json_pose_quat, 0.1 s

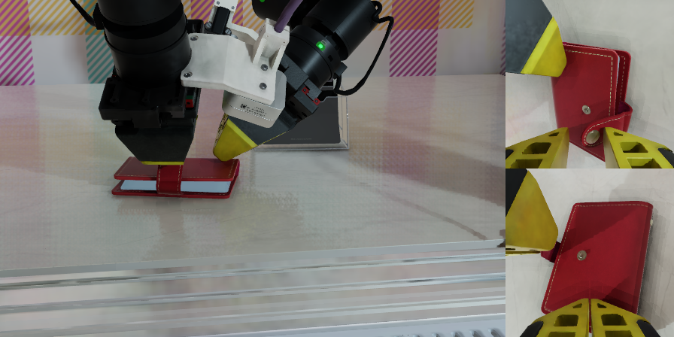R 220 3 31, -30 70 -64, 93 6 -36, 0. L 184 53 50, 53 -14 -84, -82 18 -55, 23. Camera -373 65 197, 94 -14 -30, -14 -99 0
{"right": {"position": [0.220, 0.003, 0.031], "rotation": [0.398, -0.670, -0.611, -0.139], "gripper": 0.000}, "left": {"position": [0.184, 0.053, 0.050], "rotation": [0.171, -0.599, 0.748, -0.230], "gripper": 0.023}}

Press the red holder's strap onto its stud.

{"right": {"position": [0.221, -0.002, 0.020], "rotation": [0.381, -0.674, -0.618, -0.139]}, "left": {"position": [0.191, 0.047, 0.047], "rotation": [0.167, -0.600, 0.747, -0.231], "gripper": 0.022}}
